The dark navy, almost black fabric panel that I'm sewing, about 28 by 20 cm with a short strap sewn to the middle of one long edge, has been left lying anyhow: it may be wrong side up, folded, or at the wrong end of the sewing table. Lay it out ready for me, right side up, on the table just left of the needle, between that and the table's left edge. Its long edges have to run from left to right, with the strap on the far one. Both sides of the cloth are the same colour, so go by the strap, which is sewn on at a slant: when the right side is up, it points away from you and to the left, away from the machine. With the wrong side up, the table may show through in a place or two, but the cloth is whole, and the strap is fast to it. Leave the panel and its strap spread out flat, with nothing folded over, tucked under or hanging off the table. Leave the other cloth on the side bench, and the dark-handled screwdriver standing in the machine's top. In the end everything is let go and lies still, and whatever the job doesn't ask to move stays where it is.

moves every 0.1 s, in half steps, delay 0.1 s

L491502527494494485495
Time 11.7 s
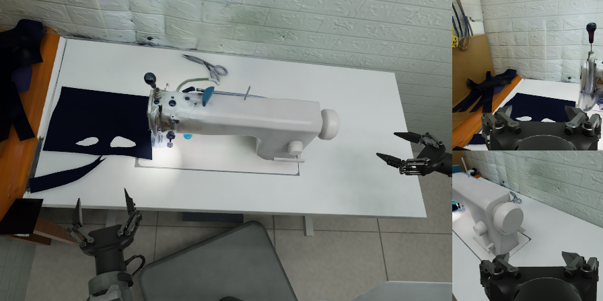C567 R629670324443558558572503569090e646647200 L462668289472527592596502529089e506646138

L482504555488490471495
L478492573491488470492e461566599
L475494570489488469494e434554598
L480498569489490469492
L477498570489490469494
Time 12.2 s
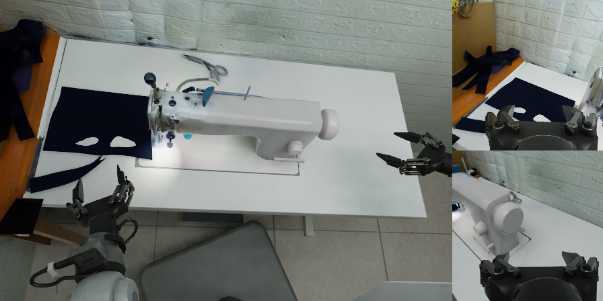C567 R629670324443558558572503569090e646647200 L456669305474547584588475541078e491655159

L476506568484490472491e329480585
L473504569484490472494e373482599
L474502572487490470491
L473504569487488470494
L476504568487488468491e454488603
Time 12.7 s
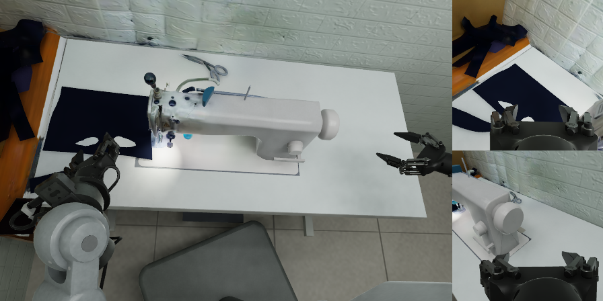C567 R629670324443558558572503569090e646647200 L452671322483564575573457553066e465653183

L476504568487488468494e461484599
L477512564487486470491
L483516564487486468494
L498526565485486470492e482478587
L498532565483484475494e475468582
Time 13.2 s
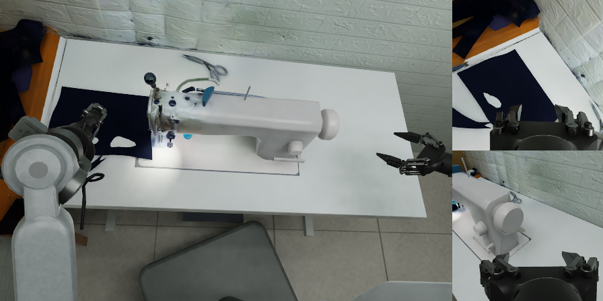C567 R629670324443558558572503569090e646647200 L449674337494575566554447565056e461651204

L498528544488488486500
L510534539489488488495
L521544545486484485500e498478558
L528544549486486485500e493472561
L519546544485486489494
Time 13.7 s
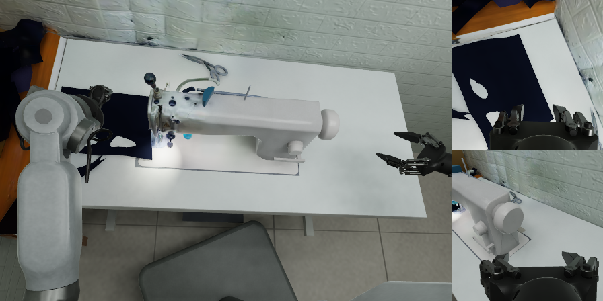C567 R629670324443558558572503569090e646647200 L452683349497583556538449577050e460646221

L525550546484484484495
L529550545484484484500
L524550543486484485495e511470563
L526552544486484485495e509462564
L519548538485486489500
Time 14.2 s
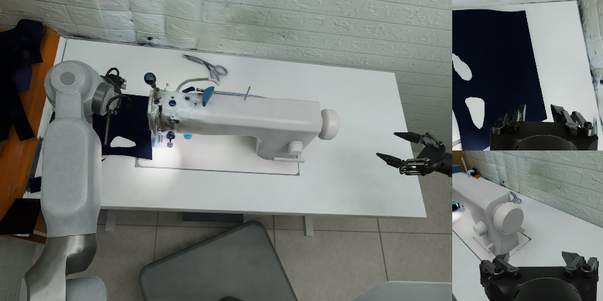C567 R629670324443558558572503569090e646647200 L459696361502589546519455587042e465640237

L515532524490492492500
L510526520492492493495
L510526522492490491495
L513522523494492492500e505470535
L508518515494494494500e498470527
